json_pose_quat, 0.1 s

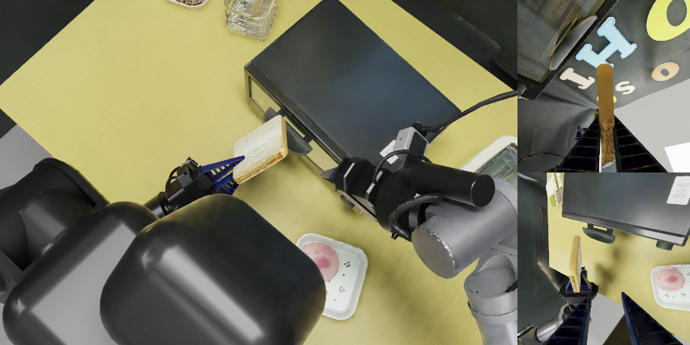R 324 -10 324, 8 60 -80, 16 -80 -58, 41. L 272 140 233, 90 -26 34, -4 74 67, 15. Camera 75 -67 1178, 21 18 -96, 65 -76 0
{"right": {"position": [0.324, -0.010, 0.324], "rotation": [0.312, -0.946, -0.063, -0.065], "gripper": 0.041}, "left": {"position": [0.272, 0.140, 0.233], "rotation": [0.793, 0.294, 0.492, 0.209], "gripper": 0.015}}

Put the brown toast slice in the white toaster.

{"right": {"position": [0.329, 0.008, 0.335], "rotation": [0.311, -0.949, -0.042, -0.040], "gripper": 0.040}, "left": {"position": [0.286, 0.124, 0.245], "rotation": [0.814, 0.283, 0.471, 0.188], "gripper": 0.000}}
